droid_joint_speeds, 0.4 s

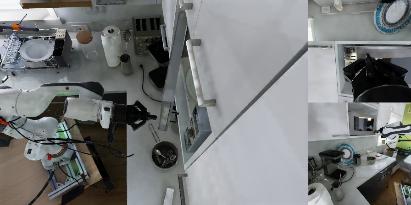R joints -44 -23 11 -121 25 178 -21, 530 -351 563, 82 -54 -21, 55 83 0, 0. Camera 358 -620 1315, 25 39 -89, 85 -52 1

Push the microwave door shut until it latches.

[0.25, 0.35, -0.24, 0.34, 0.14, -0.02, -0.26, 1.00]
